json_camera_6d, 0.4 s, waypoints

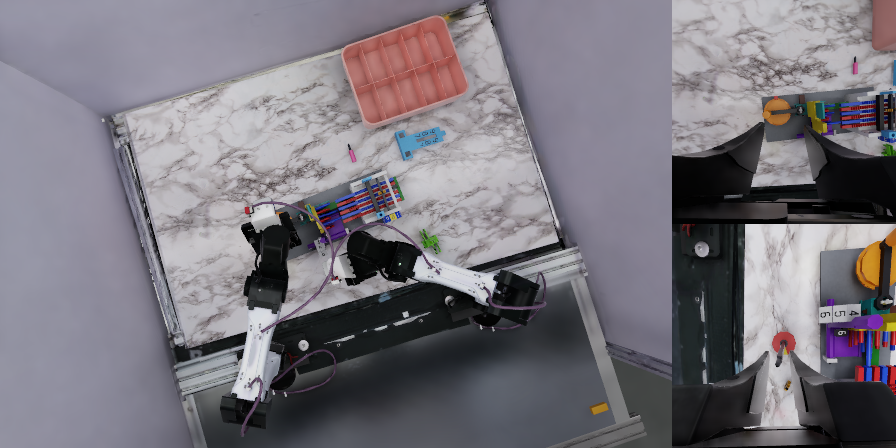R 37 121 1356, -63 31 71, -34 -93 11, 30. L -150 5 1261, -15 -67 73, 96 -29 -7, 57. Camera 1462, 0 -5 -100
{"right": {"position": [0.037, 0.121, 1.356], "rotation": [-0.692, 0.176, -0.700, -0.344, -0.933, 0.106], "gripper": 0.030}, "left": {"position": [-0.150, 0.005, 1.261], "rotation": [-0.256, -0.683, -0.684, 0.956, -0.285, -0.072], "gripper": 0.057}}

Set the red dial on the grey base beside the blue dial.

{"right": {"position": [0.032, 0.118, 1.354], "rotation": [-0.683, 0.184, -0.707, -0.342, -0.935, 0.088], "gripper": 0.029}, "left": {"position": [-0.150, 0.005, 1.261], "rotation": [-0.256, -0.683, -0.684, 0.956, -0.285, -0.072], "gripper": 0.057}}
